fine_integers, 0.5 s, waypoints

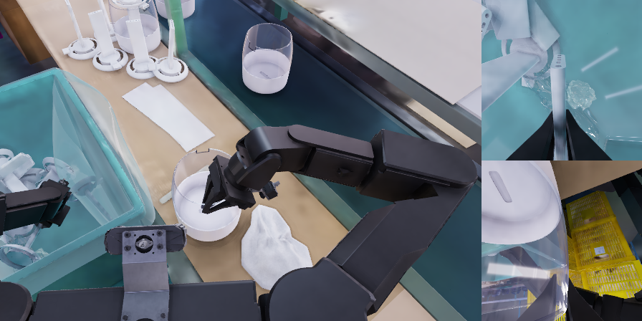R 248 -66 177, -21 62 -76, -97 -19 11, 8. L 414 438 -177, -9 53 -84, -23 -84 -50, 10. Camera -88 -90 778, 59 -6 -80, -7 -100 3
24755,-6618,17697,-20173,17244,8454,799,41366,43772,-17661,-25750,2616,1989,1019

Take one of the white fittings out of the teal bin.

35503,-3230,17783,-15978,20350,7160,0,43261,40084,-7123,-27126,3186,-521,5
